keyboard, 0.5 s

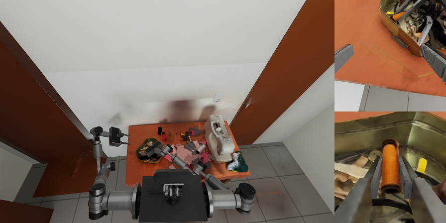R -174 1240 628, -47 65 60, 78 -1 63, 18. L -343 1122 617, 66 73 18, 27 0 -96, 79. Camera 1274, 1 76 65, 100 -1 0

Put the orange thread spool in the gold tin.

R> a2 r1 s1 z10
